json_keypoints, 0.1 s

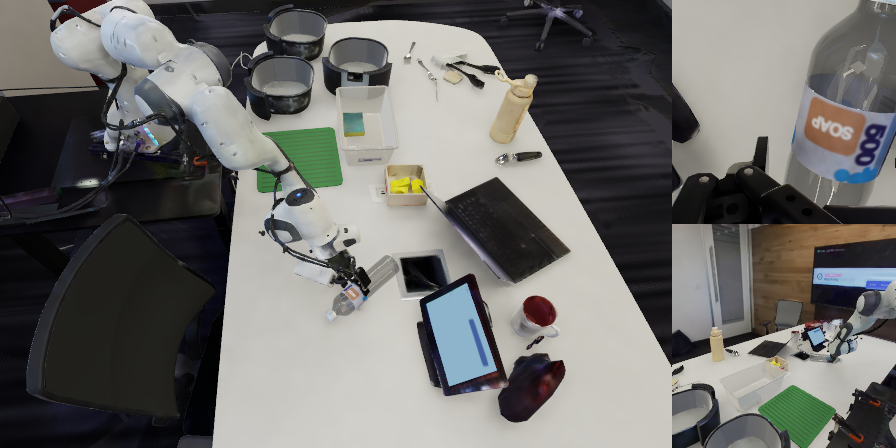R 560 -561 57, 37 -36 -86, -61 60 -52, 82. Camera 443 -1034 1120, 7 55 -83, 99 -13 0
{"arm": {"points": [515.6, -517.8, 159.7, 590.6, -592.0, 83.2, 528.7, -530.5, 30.5]}}

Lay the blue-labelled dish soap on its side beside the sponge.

{"arm": {"points": [520.9, -518.8, 170.9, 593.7, -592.9, 92.0, 531.2, -530.1, 41.4]}}
